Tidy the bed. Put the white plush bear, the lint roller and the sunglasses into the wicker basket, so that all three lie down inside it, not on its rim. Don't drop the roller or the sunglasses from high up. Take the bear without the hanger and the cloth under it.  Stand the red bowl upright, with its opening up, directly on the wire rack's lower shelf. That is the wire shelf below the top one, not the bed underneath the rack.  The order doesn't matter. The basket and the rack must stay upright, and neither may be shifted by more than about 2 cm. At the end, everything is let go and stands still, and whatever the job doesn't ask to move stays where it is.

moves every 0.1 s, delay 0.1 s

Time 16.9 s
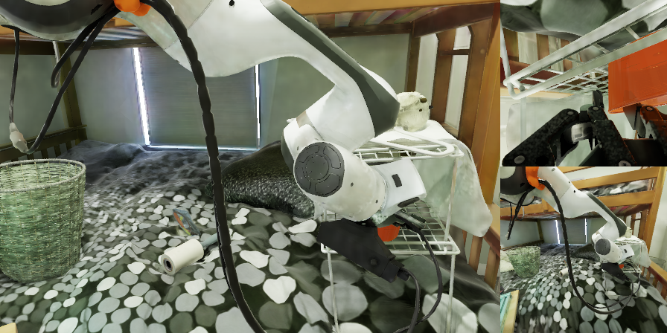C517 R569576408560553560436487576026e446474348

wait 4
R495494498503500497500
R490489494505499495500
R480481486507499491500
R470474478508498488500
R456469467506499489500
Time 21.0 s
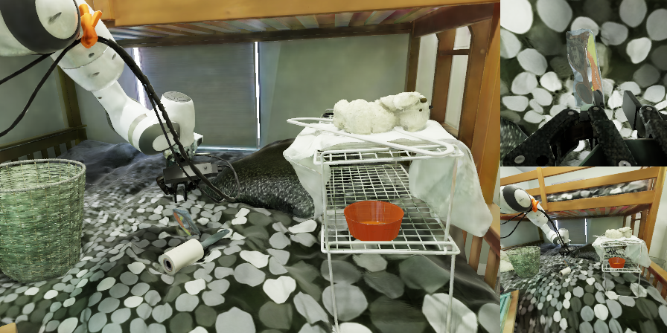C517 R437598501486593533408500462026e409478385

R500506525498496499500
R502502517
R502500512
R503498508
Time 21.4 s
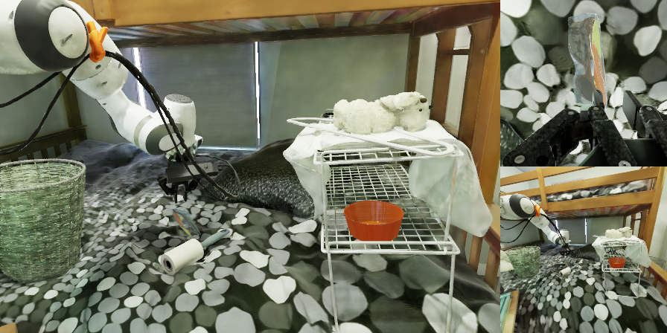C517 R437600505485594531409499459026e409483389

R502498506
R501498505
R501498505
R501498504
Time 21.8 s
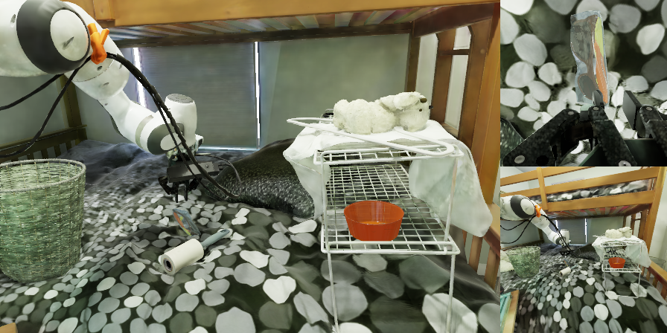C517 R437600506485594531409500459026e409484389

R500499503
hold
hold
hold
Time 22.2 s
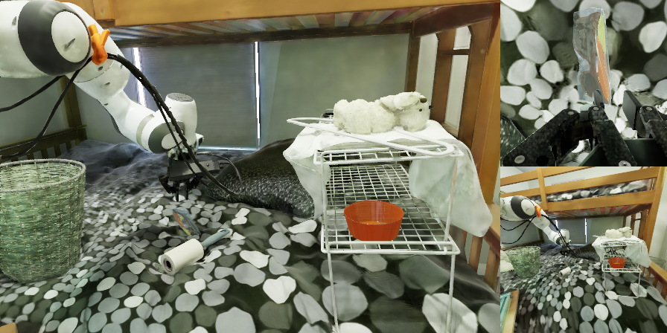C517 R438600507486594531409500459026e409484390

hold
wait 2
R500499500500500500540
R500499500500500500540
R499511509500498500540
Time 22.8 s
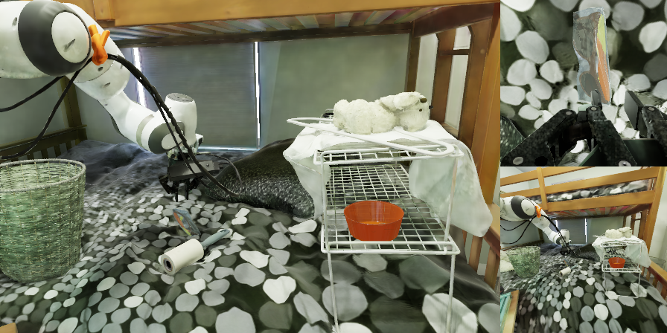C517 R437600507486594531409500459038e409485390

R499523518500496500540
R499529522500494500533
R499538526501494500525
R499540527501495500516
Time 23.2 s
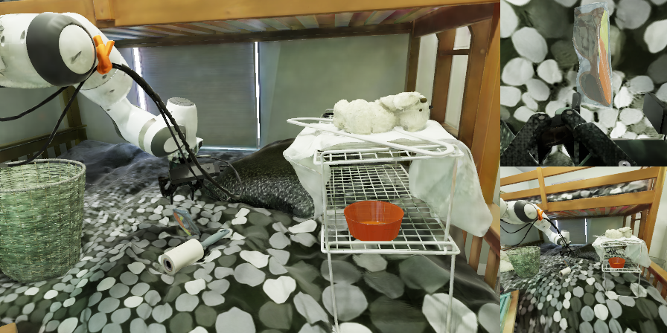C517 R436606511485594529410500456073e410491393

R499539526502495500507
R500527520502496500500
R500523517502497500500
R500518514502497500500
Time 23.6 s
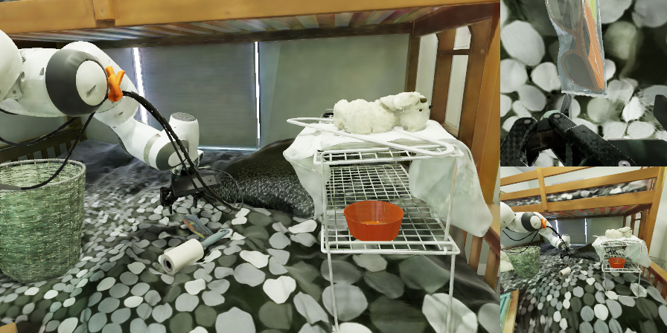C517 R436616515485594529412500453081e410502397

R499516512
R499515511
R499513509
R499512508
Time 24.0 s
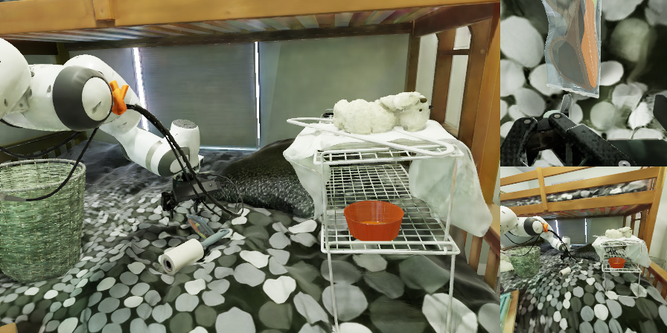C517 R435621518484594529412500453081e411508398

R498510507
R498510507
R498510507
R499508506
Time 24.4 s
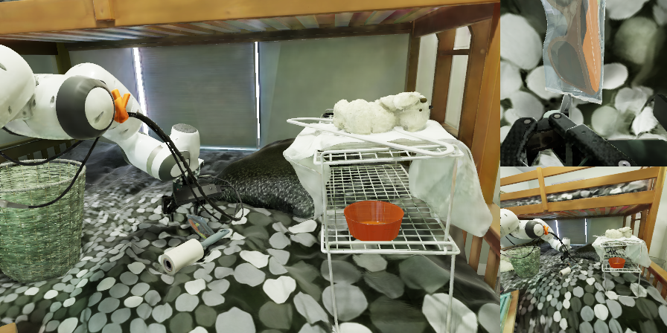C517 R435623519484594530412500452081e411511399

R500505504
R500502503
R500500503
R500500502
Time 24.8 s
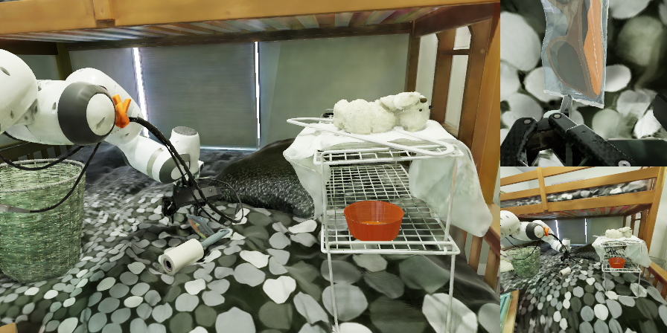C517 R435625520484594530412501452081e410513399

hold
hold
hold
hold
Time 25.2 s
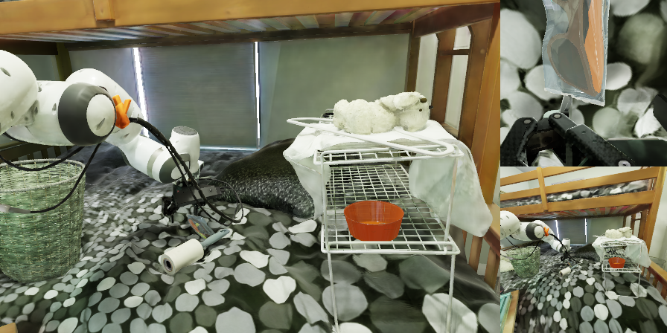C517 R434625520484594530412501452081e411513399

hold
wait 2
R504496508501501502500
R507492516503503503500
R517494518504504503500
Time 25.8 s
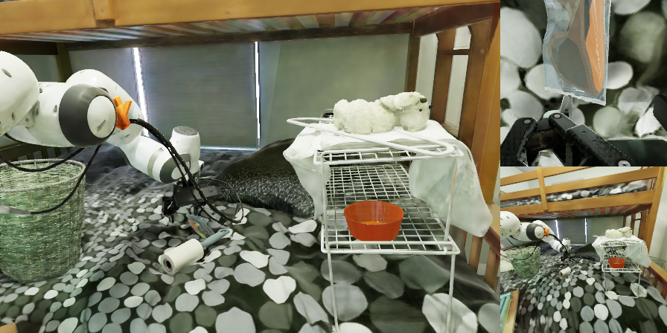C517 R435623522483593531412500452081e412516399

R526498518504505502500
R527505504501505502500
R523510494500504501500
R516511487499503500500
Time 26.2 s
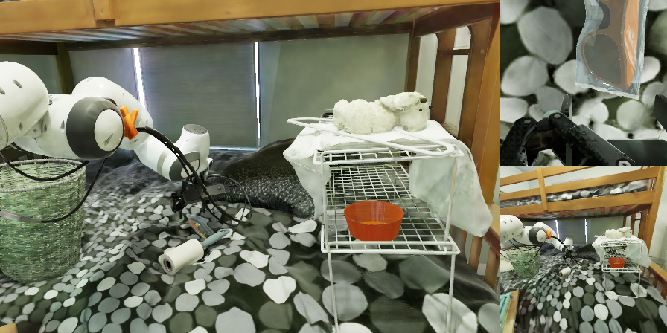C517 R444624523483593533411500455081e414519399

R507507490
R503504489
R502503489499500499500
R502503487
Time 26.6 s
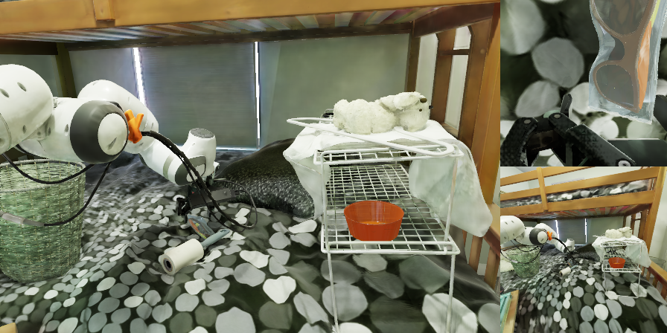C517 R446627520483593532410499456081e416520398

R503501487
R503500486
R503499486499500498500
R502497486
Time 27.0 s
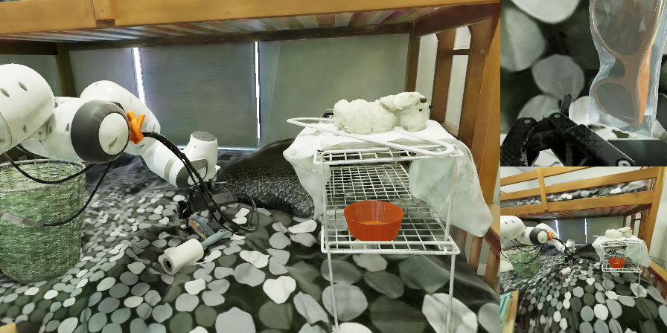C517 R447629518483594531410499456081e416520398

R502496487
R501495490
R501495491
R500495493
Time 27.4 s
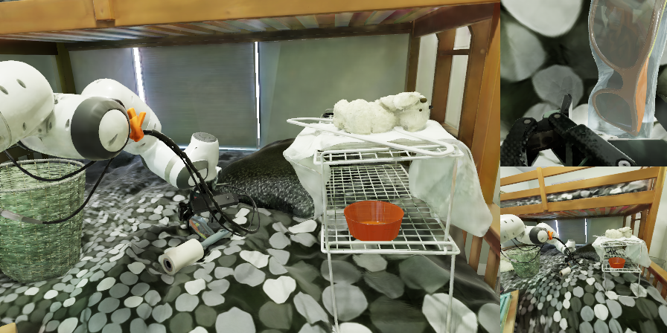C517 R448629516483594530411498455081e417518397

R500495494
R499495494
R500495494
R498497493
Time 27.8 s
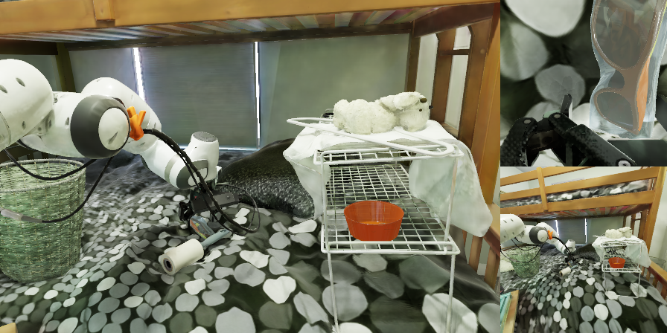C517 R449627517485594532410500456081e417517397

R496502491
R495507490
R495509492
R497508495
